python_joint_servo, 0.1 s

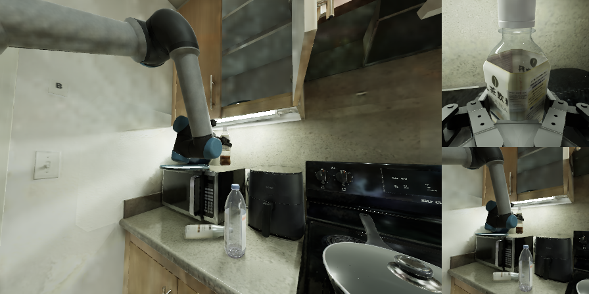R joints -189 -27 97 -234 -101 3, 780 -28 423, 91 -32 -26, -33 -94 0, 63. Camera 72 -346 370, 90 44 6, 44 -90 1
arm.servo_j([-3.291, -0.471, 1.688, -4.088, -1.756, 0.046])
arm.gripper.move(0.063)

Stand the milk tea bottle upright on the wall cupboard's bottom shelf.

arm.servo_j([-3.294, -0.479, 1.705, -4.099, -1.753, 0.046])
arm.gripper.move(0.023)
